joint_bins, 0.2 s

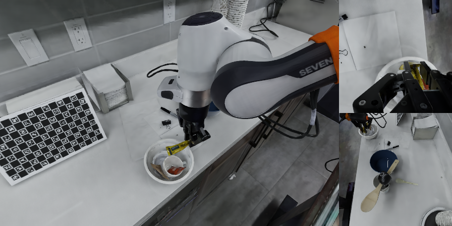R joints 39 15 -2 -114 3 126 -43, 462 365 107, -6 2 -100, -98 18 7, 23. Camera 256 618 570, 53 -43 -73, -63 -78 1

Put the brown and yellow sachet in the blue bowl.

125 125 123 123 122 130 137 0
